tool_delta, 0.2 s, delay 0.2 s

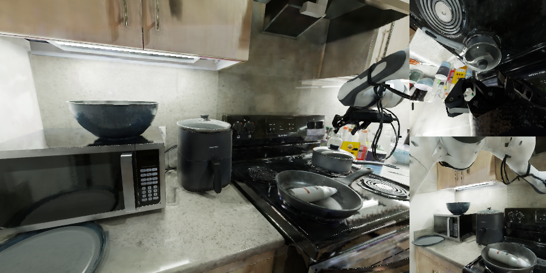R 718 155 819, 15 86 49, -95 -1 30, 69. Camera 386, 1 24 97, 100 -3 0

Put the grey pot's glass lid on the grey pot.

R507499499501501500499
